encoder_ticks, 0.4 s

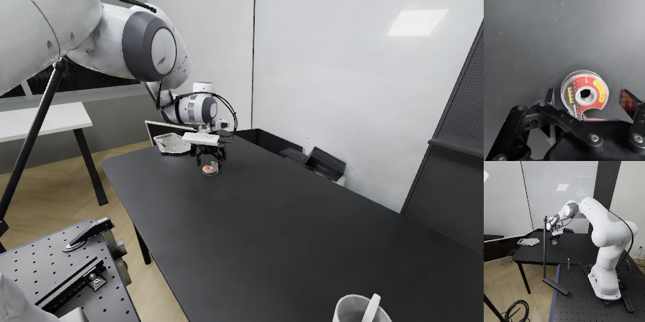R joints 28 67 9 -68 -11 133 4, 612 408 25, -3 -2 -100, -57 82 0, 88. Camera 150 -319 518, 58 66 -48, 75 -66 0
2362,2814,2147,1280,1924,3564,2096,88

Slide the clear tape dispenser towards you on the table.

2368,2842,2144,1300,1918,3591,2098,88
